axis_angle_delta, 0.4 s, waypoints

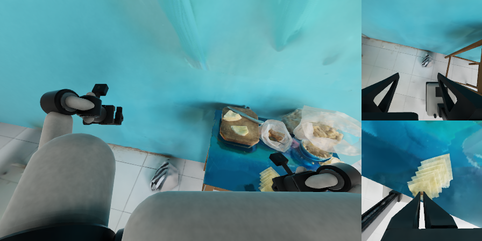R 271 -299 40, 24 6 -97, 21 -98 -1, 6. L 481 345 197, 58 1 -81, 1 -100 0, 89. Base. Camera 63 61 619, 70 0 -72, 1 -100 0

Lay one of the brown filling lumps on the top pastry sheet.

right position: 0.2 -0.4 -1.0; rotation: -0.84 -0.40 0.36 1.3; gripper: 0.4
left position: 0.0 0.0 0.0
base: 0.0 0.0 0.0
